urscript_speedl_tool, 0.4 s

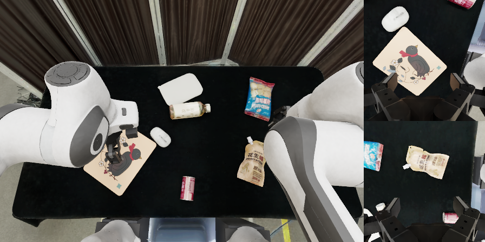R 264 549 148, -1 100 1, -6 1 -100, 85. L -201 594 148, -3 99 -13, 18 -12 -98, 85. Camera 857, -1 93 36, 100 1 0

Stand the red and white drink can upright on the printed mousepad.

speedl(in_tool([0.000, 0.000, 0.000, 0.00, 0.00, 0.00]), a=5) # right
rq_move(0) # right
speedl(in_tool([0.189, 0.071, 0.158, -0.49, -0.29, -1.09]), a=5) # left
rq_move(0) # left
